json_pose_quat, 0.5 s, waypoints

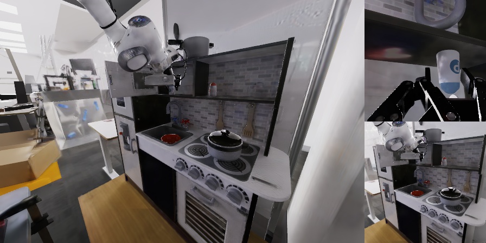R 788 62 314, 74 31 -60, -38 92 0, 50. Camera 281 -414 324, 75 60 -29, 62 -78 -1
{"arm": {"position": [0.788, 0.062, 0.314], "rotation": [0.438, -0.173, 0.878, 0.089], "gripper": 0.050}}

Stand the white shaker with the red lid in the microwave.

{"arm": {"position": [0.724, 0.018, 0.357], "rotation": [0.397, -0.143, 0.905, 0.049]}}
